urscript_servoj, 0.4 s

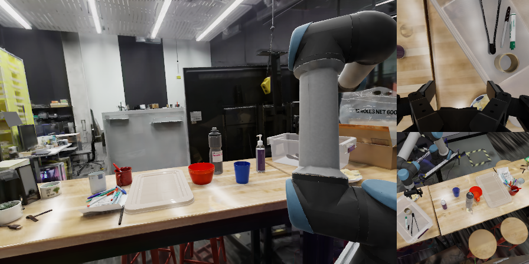R joints -248 -71 84 -110 -85 -33, 387 -547 219, 13 -9 -99, -57 -82 1, 76. Camera -25 535 382, 76 -63 -13, -64 -76 -6
servoj([-4.3303, -1.2435, 1.4610, -1.9263, -1.4881, -0.5802])
rq_move(28)

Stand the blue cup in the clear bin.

servoj([-4.1401, -1.3746, 1.6705, -2.0372, -1.5380, -0.4066])
rq_move(107)
